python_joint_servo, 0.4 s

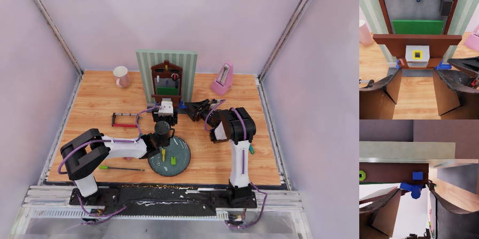R joints 10 132 47 87 -34 92, 441 -100 89, 72 70 1, 0 1 -100, 50. L joints -57 104 52 51 -56 -1, 361 3 189, 100 -1 -2, -1 -100 0, 54. Camera -120 -49 917, 50 -1 -86, 1 -100 2
right.servo_j([0.183, 2.296, 0.814, 1.512, -0.586, 1.602])
right.gripper.move(0.050)
left.servo_j([-1.000, 1.815, 0.914, 0.890, -0.984, -0.010])
left.gripper.move(0.054)

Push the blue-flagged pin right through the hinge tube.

right.servo_j([0.183, 2.296, 0.814, 1.513, -0.585, 1.601])
right.gripper.move(0.011)
